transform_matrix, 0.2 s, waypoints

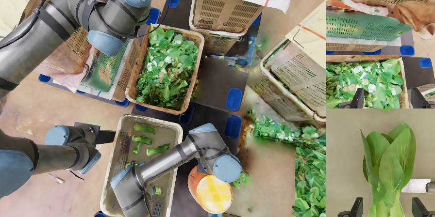R -238 158 180, 0 9 -100, -100 3 0, 68. L 522 71 1025, 45 29 -84, 89 -19 41, 65. Camera 99 -133 1533, 17 8 -98, 16 -99 -6
right matrix: -0.030 -1.000 0.001 -0.238 -0.995 0.030 0.094 0.158 -0.094 0.002 -0.996 0.180; gripper: 0.068
left matrix: 0.045 0.893 0.448 0.522 0.936 -0.195 0.293 0.071 0.349 0.406 -0.844 1.025; gripper: 0.065

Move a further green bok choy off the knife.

right matrix: -0.027 -1.000 0.002 -0.237 -0.995 0.027 0.091 0.156 -0.091 0.000 -0.996 0.173
left matrix: 0.041 0.891 0.451 0.522 0.936 -0.192 0.296 0.071 0.350 0.410 -0.842 1.025; gripper: 0.066
